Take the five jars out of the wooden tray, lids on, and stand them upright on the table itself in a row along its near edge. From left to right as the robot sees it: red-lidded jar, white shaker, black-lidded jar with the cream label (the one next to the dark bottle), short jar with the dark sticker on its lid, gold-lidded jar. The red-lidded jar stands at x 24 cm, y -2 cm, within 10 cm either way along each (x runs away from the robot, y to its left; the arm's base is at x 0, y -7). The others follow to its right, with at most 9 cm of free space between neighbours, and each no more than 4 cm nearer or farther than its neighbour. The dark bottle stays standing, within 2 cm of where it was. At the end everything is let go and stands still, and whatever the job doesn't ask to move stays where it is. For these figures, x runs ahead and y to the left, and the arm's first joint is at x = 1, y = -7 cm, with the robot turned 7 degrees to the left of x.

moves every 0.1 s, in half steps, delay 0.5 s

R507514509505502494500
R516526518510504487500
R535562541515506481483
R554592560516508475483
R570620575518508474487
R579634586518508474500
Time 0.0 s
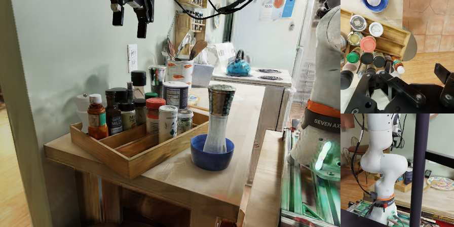C520 R479503379494597475459475412089e599411379

R570630580519510475500
R561620569518510478500
R540592545515508486500
R522568526509504493500
R511538514506504498500
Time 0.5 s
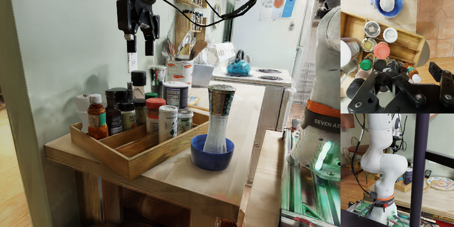C520 R487518389507598484455489412072e594412380

R507516509
R507504509
R507500509
R507500509
R507500509
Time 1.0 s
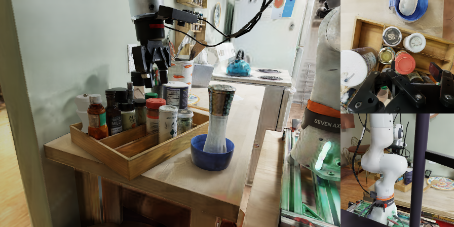C520 R494536397516598490451499413072e588413383

R508500507
R508500504
R507498502
R506496501
R503496500
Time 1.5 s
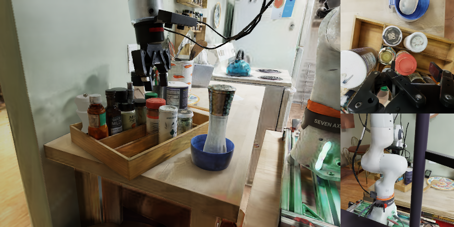C520 R494537397516598490451499413072e587413383

hold
hold
hold
hold
hold
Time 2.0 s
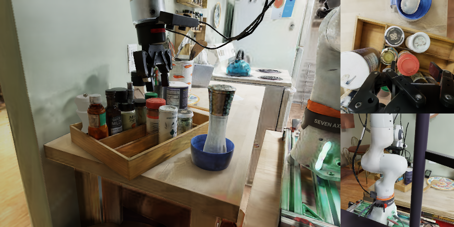C520 R495537398515598491450500413072e588413383

R492520506
R484538515
R484558512
R487572510
R491568505
R493558501
R493536501
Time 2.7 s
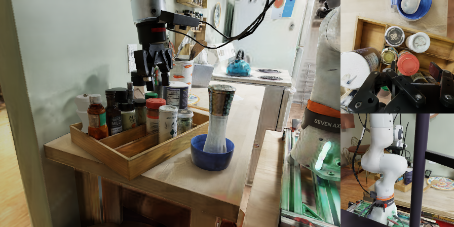C520 R495537399515599492450500413072e587413383

R493520501
R493510501
R493506501
R494504499
R494504499
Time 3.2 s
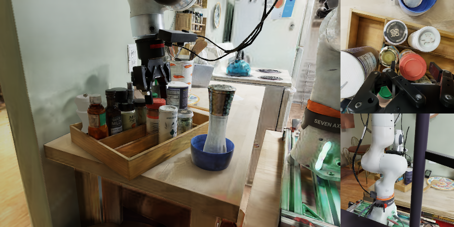C520 R494548400515599492450500414072e582414385

R494504499
R493502501
R496500501
hold
hold
hold
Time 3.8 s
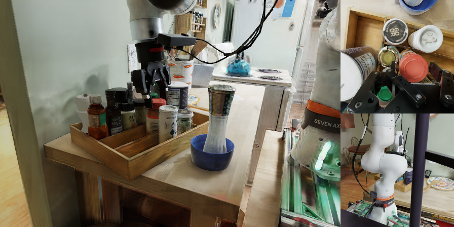C520 R494549400515598492450500414072e580415386

R503498500500498500460
R503500500500498500460
R502500499500498500460
R502500499500498500460
R502500499500498500460
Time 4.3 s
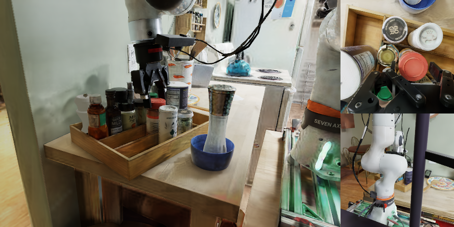C520 R493549400515598491450500414072e579415386

R503500500500500500460
R504488499500500500460
R507474499
R509456498
R512436499
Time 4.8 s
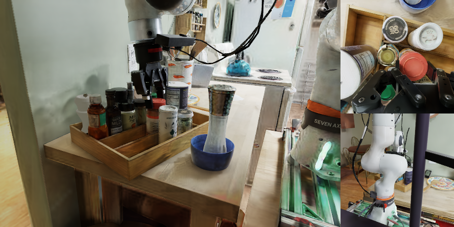C520 R493549400515598492450500413056e580415386

R513412497
R513394497
R515372496
R518356497
R539344505
R561338513
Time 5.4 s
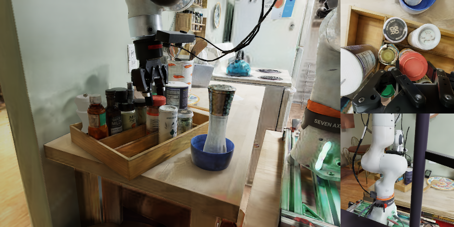C520 R493543400515599492451501413056e584414384

R594362531
R621388545
R646426551
R666454554
R677484552
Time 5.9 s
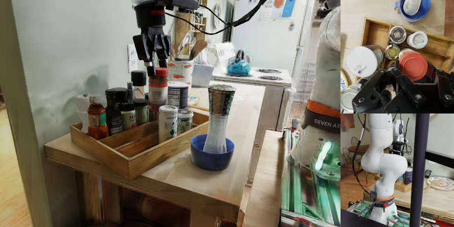C520 R496521401516599493451502413056e596412380

R681500547
R674528545
R667550543
R642588537
R619616532
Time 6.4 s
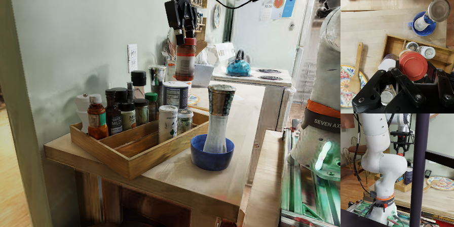C520 R519506412516598491450501413056e616413374

R576642520502500506490
R547656509502500506490
R525642496
R514624492
R508594494
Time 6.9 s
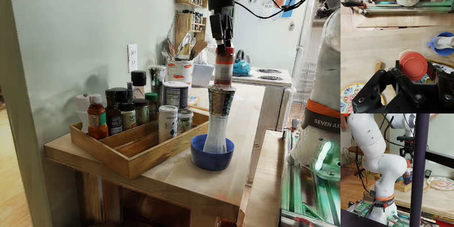C520 R547517421518598490450501413056e632417367

R504570499
R501548502
R500534503
R500522503
R501516502
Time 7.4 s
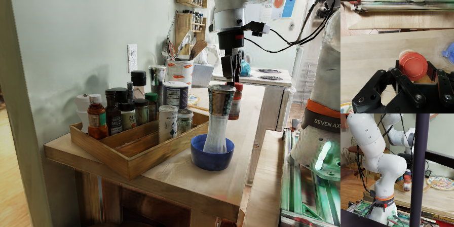C520 R553543420516598490451500413056e629416369

R500508503
R498504504
R499500506
R498500507
R499498506
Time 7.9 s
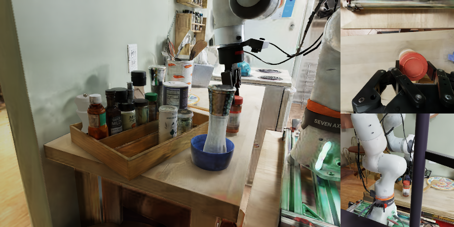C520 R554550419517598490451500413056e623414372

R499498506
R499498506
R501498504
R502498503
R502498503
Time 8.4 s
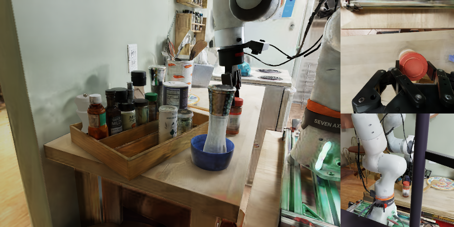C520 R554551419517598490451500413056e623414372

hold
hold
hold
hold
hold
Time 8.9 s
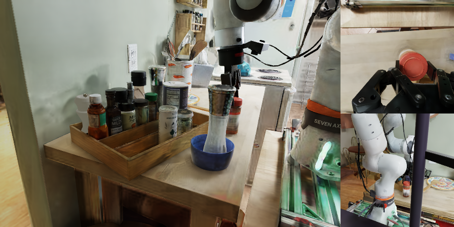C520 R554551419516598491450500413056e623414372

R499500498502500499517
R499500498502500499517
R500500497500500500517
R500500497500500500511
R504482495
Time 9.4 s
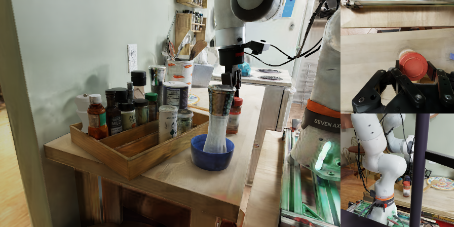C520 R554551420515598491450500413056e623414372

R507462492
R485430474
R463404458
R407412433499498498488
R363432411496496498488
